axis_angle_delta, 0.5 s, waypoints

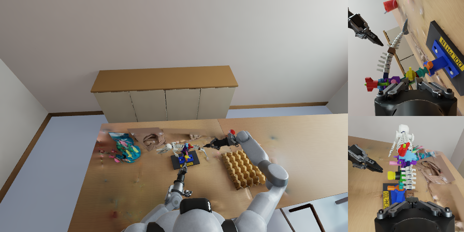R 593 -177 175, 8 88 -46, 98 1 20, 0. L 494 -28 144, 93 -30 -19, -5 40 -91, 15. Camera -54 53 1290, 66 -1 -75, -4 -100 -2

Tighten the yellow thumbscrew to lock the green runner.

right position: -1.0 -3.8 2.7; rotation: 0.12 -0.79 -0.61 0.4
left position: -4.7 4.2 0.8; rotation: -0.52 0.51 0.68 0.7; gripper: 1.5
